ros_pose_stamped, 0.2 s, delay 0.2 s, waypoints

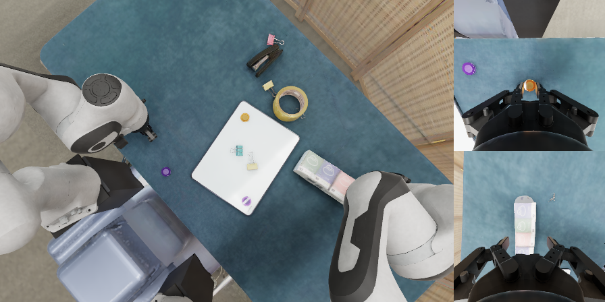R 634 -291 137, 0 1 -100, -94 -33 0, 85. L 277 261 21, -6 0 -100, -7 100 0, 27. Camera 376 -20 841, 7 8 -99, 78 -62 0
right_pose: {position: {x: 0.6338, y: -0.2908, z: 0.1370}, orientation: {x: -0.817, y: 0.577, z: 0.001, w: 0.003}}
right_gripper: {position: 0.0849}
left_pose: {position: {x: 0.2772, y: 0.2608, z: 0.0207}, orientation: {x: 0.034, y: -0.999, z: 0.001, w: 0.029}}
left_gripper: {position: 0.0267}

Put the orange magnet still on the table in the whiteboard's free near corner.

right_pose: {position: {x: 0.6338, y: -0.2908, z: 0.1369}, orientation: {x: -0.816, y: 0.578, z: -0.001, w: 0.001}}
right_gripper: {position: 0.0850}
left_pose: {position: {x: 0.2907, y: 0.2086, z: 0.0559}, orientation: {x: 0.034, y: -0.999, z: 0.000, w: 0.030}}
left_gripper: {position: 0.0000}
